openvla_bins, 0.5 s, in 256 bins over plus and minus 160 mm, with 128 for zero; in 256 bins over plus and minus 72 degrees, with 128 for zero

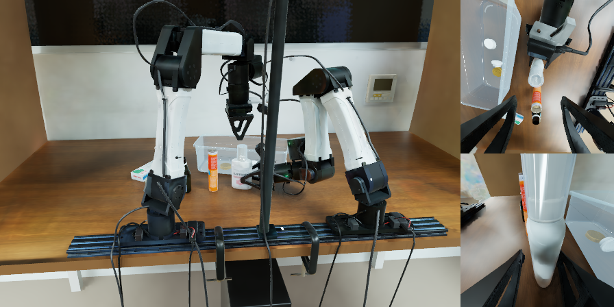R 42 75 1074, -97 14 22, 15 -37 92, 47. L 28 -63 1016, 2 93 37, 11 37 -92, 62. Camera 511, 0 -93 -37

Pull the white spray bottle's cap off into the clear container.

129 129 127 127 128 128 118 128 128 128 128 128 128 151
